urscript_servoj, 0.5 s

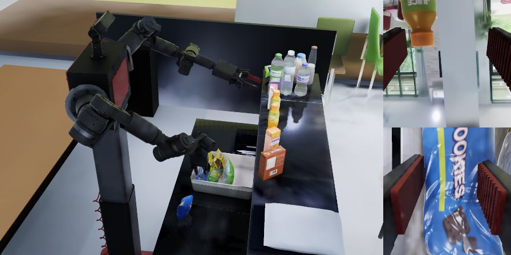R joints -37 101 37 -38 54 48 -27, 363 128 61, 4 37 -93, 99 -13 -1, 38. L joints 44 60 -41 -118 11 80 109, 620 198 572, 94 -23 -26, 26 96 7, 63. Camera 488 -1562 1513, -8 82 -56, 99 10 0
servoj([-0.6492, 1.7654, 0.6441, -0.6593, 0.9359, 0.8430, -0.4736]) # right
rq_move(141) # right
servoj([0.7632, 1.0387, -0.7075, -2.0679, 0.1942, 1.4048, 1.8961]) # left
rq_move(67) # left

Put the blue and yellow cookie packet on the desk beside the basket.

servoj([-0.6380, 1.7162, 0.6152, -0.7747, 0.9291, 0.8967, -0.3971]) # right
rq_move(149) # right
rq_move(63) # left
